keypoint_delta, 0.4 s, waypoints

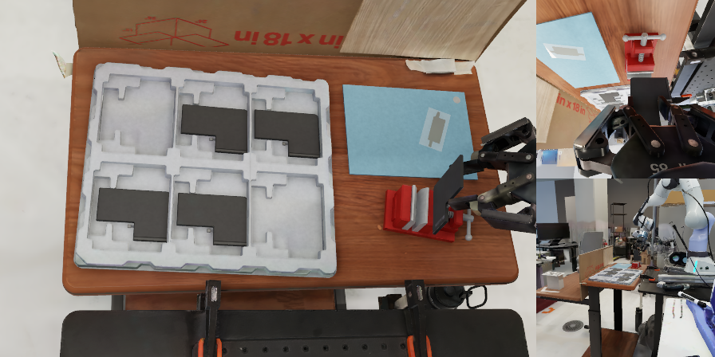R 361 737 329, -67 74 7, -14 -4 -99, 43. Camera 851, 15 91 40, 99 -16 0

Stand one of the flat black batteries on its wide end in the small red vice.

R495507503486489467498494547
